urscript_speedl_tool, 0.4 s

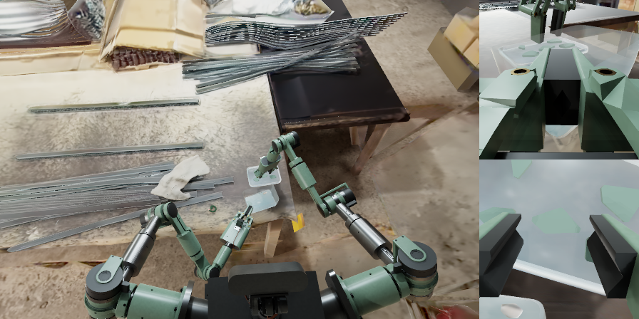R 98 1274 743, -9 98 18, 89 0 45, 44. L 17 1242 534, 46 12 88, 89 -1 -46, 0. Camera 1321, -2 84 55, 100 2 0

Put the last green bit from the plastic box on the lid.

speedl(in_tool([0.001, -0.008, -0.050, 0.00, 0.00, 0.00]), a=5) # right
rq_move(91) # right
speedl(in_tool([-0.001, -0.002, -0.001, 0.00, 0.00, 0.00]), a=5) # left
rq_move(255) # left
